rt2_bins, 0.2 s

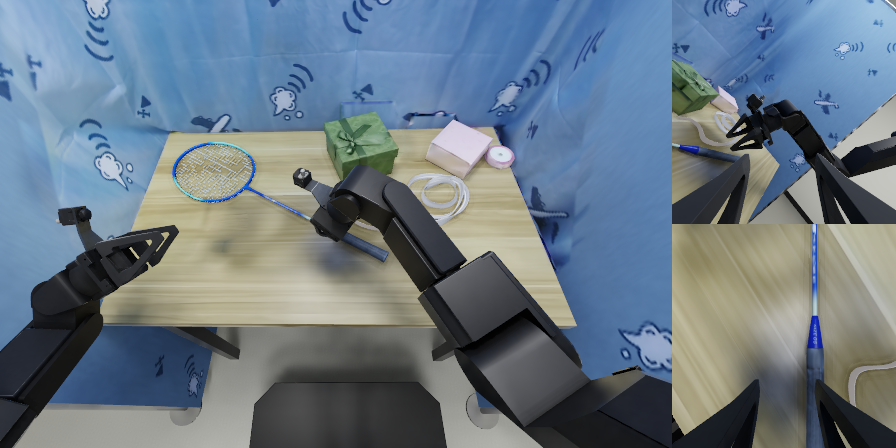R 552 47 106, 21 34 -92, 85 -52 0, 43. L 451 295 237, 44 -86 25, -66 -12 74, 52. Base. Camera 218 23 636, 53 1 -85, 0 -100 -1

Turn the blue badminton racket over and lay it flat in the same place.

0 128 128 128 128 128 128 144 128 128 128 128 128 128 123 136 127 128
